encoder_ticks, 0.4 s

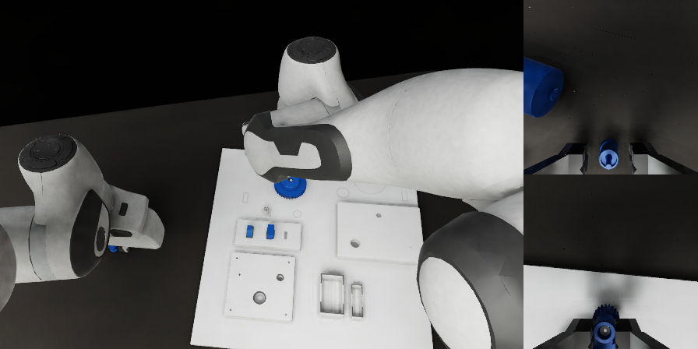R joints 6 27 3 -111 -2 139 65, 614 -148 34, 0 0 -100, -17 -99 0, 14. L joints 1 15 -6 -135 3 150 54, 513 210 18, 0 0 -100, -27 -96 0, 30. Camera 143 7 765, 53 -9 -85, -18 -98 0
2115,2360,2085,781,2023,3628,2792,14,2064,2221,1983,516,2080,3751,2664,30

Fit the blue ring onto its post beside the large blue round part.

2120,2356,2082,777,2017,3628,2798,30,2064,2221,1983,516,2080,3751,2664,0
